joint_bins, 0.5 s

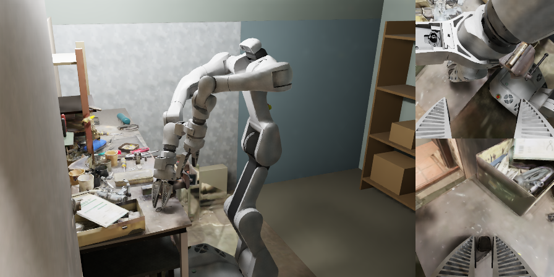R joints 7 18 -112 -41 105 -35 -11, 427 284 25, 34 42 -85, 78 -63 0, 29. L joints -64 80 140 -126 -75 64 -17, 296 277 171, 17 -20 -97, -77 -64 -1, 119. Base. Camera 737 1709 863, -33 -88 -34, -94 35 0

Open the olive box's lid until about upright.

153 102 144 81 148 117 105 64 128 128 128 128 128 128 128 253 128 128 128
